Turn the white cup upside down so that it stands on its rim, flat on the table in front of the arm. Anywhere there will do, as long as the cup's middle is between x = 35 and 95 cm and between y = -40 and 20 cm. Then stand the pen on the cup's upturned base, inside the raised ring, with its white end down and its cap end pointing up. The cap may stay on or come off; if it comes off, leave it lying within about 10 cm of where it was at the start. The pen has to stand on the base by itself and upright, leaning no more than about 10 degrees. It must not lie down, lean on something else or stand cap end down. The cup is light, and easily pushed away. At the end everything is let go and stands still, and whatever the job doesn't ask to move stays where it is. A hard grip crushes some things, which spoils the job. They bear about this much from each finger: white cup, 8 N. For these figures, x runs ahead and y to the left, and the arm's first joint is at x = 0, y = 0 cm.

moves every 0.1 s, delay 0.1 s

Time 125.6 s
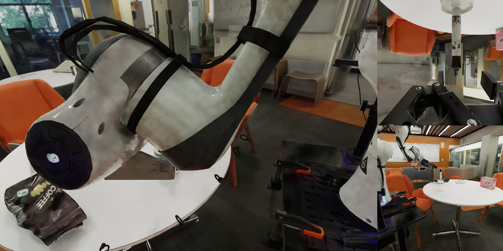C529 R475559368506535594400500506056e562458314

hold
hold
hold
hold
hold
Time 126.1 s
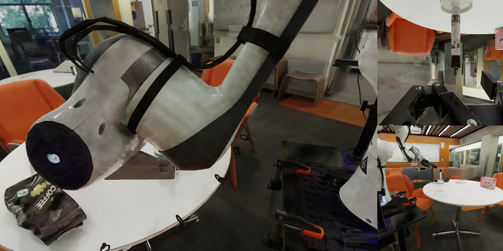C529 R475559368505534594400500506056e562458314

hold
hold
hold
hold
hold
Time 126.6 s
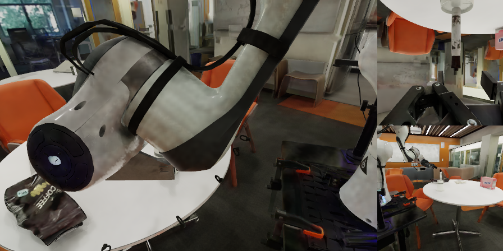C529 R475559368505534594400501506056e562458314

done
